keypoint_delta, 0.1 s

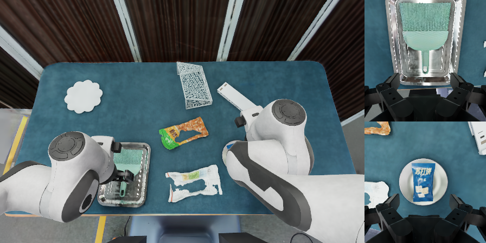R 224 731 177, 1 100 -1, 95 -1 32, 85. L -236 730 73, -1 99 -11, 100 0 -4, 85. Camera 849, -1 93 36, 100 1 0

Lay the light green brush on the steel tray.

done
